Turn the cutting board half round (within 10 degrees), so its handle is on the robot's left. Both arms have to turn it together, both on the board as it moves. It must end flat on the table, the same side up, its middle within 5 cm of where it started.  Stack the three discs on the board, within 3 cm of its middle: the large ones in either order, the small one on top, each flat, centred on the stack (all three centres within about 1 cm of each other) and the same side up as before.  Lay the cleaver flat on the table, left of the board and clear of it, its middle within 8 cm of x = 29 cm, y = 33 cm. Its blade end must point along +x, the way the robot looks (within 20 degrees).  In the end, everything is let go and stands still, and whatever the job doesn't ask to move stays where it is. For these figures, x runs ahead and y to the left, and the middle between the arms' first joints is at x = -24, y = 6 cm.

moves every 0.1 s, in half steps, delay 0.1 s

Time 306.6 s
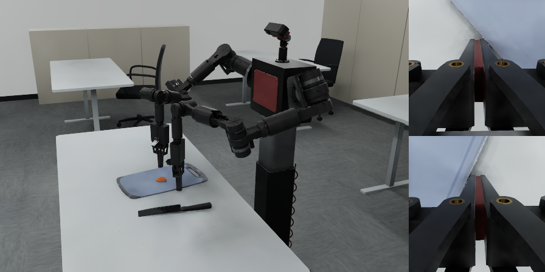C521 R445717715499600502418498557000e471645787 L471717653501600498523502597000e529627602

R532496493 L475498493502496501500
R528496493 L478498496
R529498491 L479500499502498501500
R531498490 L475500497
R527496491 L477498498502498501500
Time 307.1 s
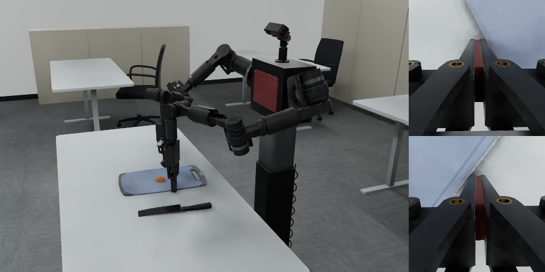C521 R452717716499600502418498557000e473647787 L465717649501600497521502598000e528625604

R528496489 L477498500
R528496487 L474500501502498501500
R526498486 L478500503
R525498484 L477500504503500503500
R526496482 L475500506
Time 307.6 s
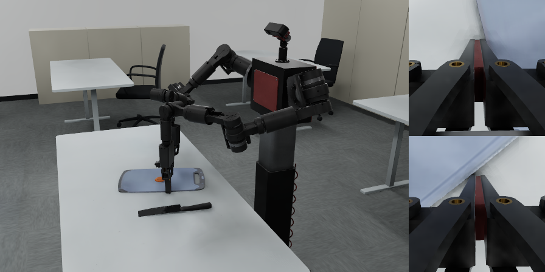C521 R459717714499600502417498556000e475649786 L459717647501600497519502598000e527624608

R523496483 L476500506
R523498483 L476500506503502503500
R525496479 L474500507502502505500
R522496480 L478500509
R520496480496500499500 L478500509503506503500
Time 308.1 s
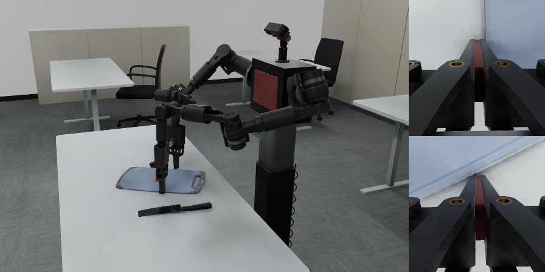C521 R465717711500600502417499556000e477650784 L453717645497600498519502598000e526622611

R519496477 L475500510504510506500
R516498478 L478500509504508506500
R518498475497500497500 L476500508504510506500
R517496472 L473500509506512507500
R515496476 L479500511506508507500
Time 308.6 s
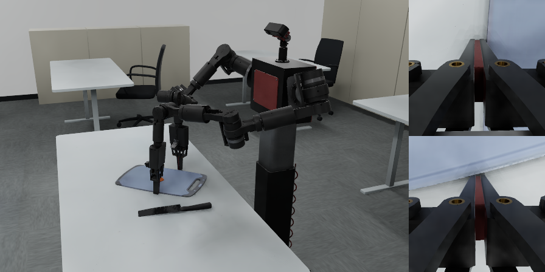C521 R470717707502600502417501556000e479650781 L446717645492600500529502596000e526622612

R513496475494502498500 L478500513506510507500
R513498471494502498500 L476502514508514507500
R511498474494502498500 L481502512508510507500
R511496474494506498500 L482502515508510507500
R510496472494510498500 L477502517507514509500
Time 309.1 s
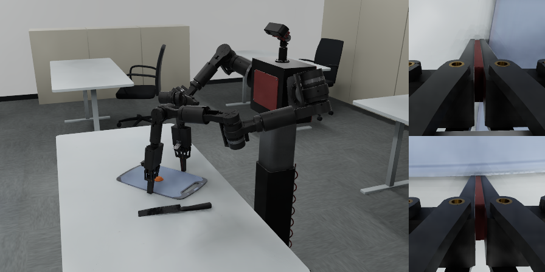C521 R475717703505600499418504557000e481650778 L439716646485599506538500592000e526622611

R510498474496508499500 L479500518508512507500
R508498471496510501500 L481500517508512507500
R510496467496512501500 L480502518509512510500
R508496471496510501500 L482502519508508507500
R507496470497512501500 L482502519506506507500
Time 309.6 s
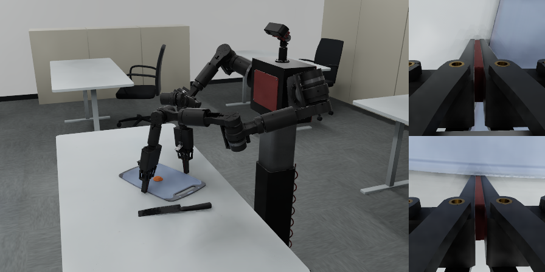C521 R478717697506600496425507565000e484650775 L432716648478597513549499587000e527624608

R505496468497516501500 L481500523507506509500
R505496470497514501500 L484502522508506507500
R503498469496514501500 L484502520506502507500
R502498467496516501500 L483502524506500507500
R501498468497514501500 L485502524506500507500
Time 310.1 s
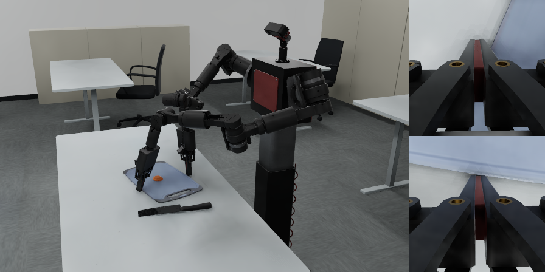C521 R482717690506600494435509576000e488650770 L425716652470594519553500585000e528625608

R498496470497512503500 L487502525507498505500
R497496467497514503500 L487504525506498507500
R496498469497512501500 L489504524505496504500
R506500483497506501500 L488500510
R515502499e494504511 L484496498
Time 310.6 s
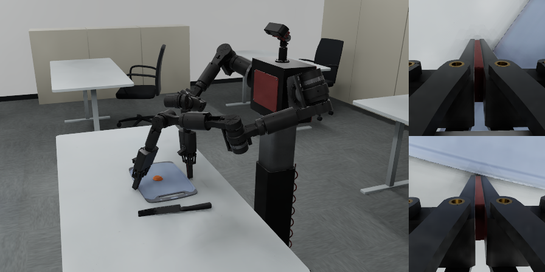C521 R483717684505600492443509582000e491649766 L421716656465591522551499586000e528626609

R519506505e493506514 L482494496
R515490505 L484482496
R511474504 L486472497e493486508
R497440508500498500540 L501440496501500503540
R484412509500498500540 L517412495501500503540
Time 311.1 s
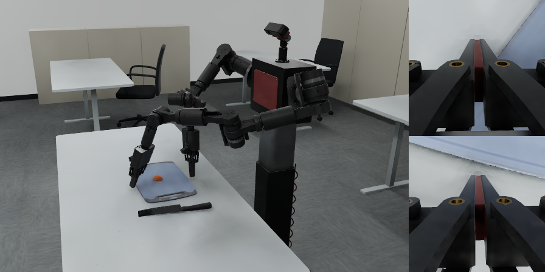C521 R486711684504600491442510581006e488647767 L419710658467591524550496586006e526622610

R460402517499500502540 L538404484499504502540
R445404527499502502539 L552406479498502499539
R432408535499502502524 L566408477500502500524
R428410535498500499514 L573412475499502502514
R425412536 L574414472
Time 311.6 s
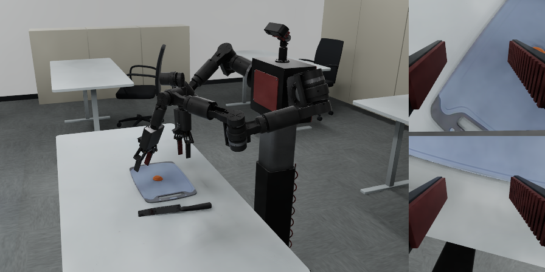C521 R472688691504599490443510581064e480638767 L434686654467591524551496586063e530617591

R426412539 L574414474
R436422534 L565424479
R445434529 L554434481
R469464514 L529464489
R488486504 L508488495
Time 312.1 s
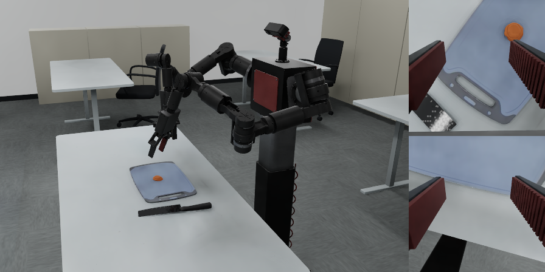C521 R458670698503599489443510582064e471628769 L448669648466591523551497586063e535614578

hold
hold
hold
hold
hold
